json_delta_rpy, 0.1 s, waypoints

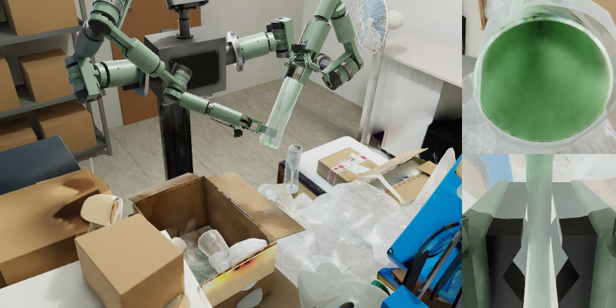R 531 34 478, 67 70 -25, -68 45 -57, 9. L 489 130 604, 26 -59 -76, -94 4 -34, 75. Camera 1492 -620 1188, -73 39 -56, 47 88 0

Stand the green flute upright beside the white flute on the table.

{"right": {"position": {"x": 0.5, "y": -0.4, "z": 0.7}, "rotation": {"roll": 0.1, "pitch": -0.2, "yaw": 0.1}, "grip": 0.00}, "left": {"rotation": {"roll": 0.3, "pitch": 0.1, "yaw": 0.0}, "grip": 0.49}}
